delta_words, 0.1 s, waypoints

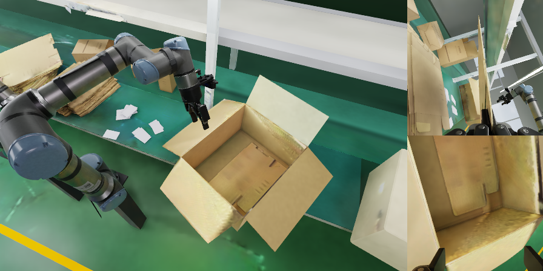R -12 731 545, 26 88 -39, 48 -47 -74, 87. L -1192 856 1084, 100 -4 -1, -4 -96 -28, 3. Camera 1115, 0 83 56, 100 0 0

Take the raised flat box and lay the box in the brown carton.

R right 0 tipaway 0 close 1 L right 59 up 38 near 5 tipaway 4 cw 7 tipleft 2 close 3
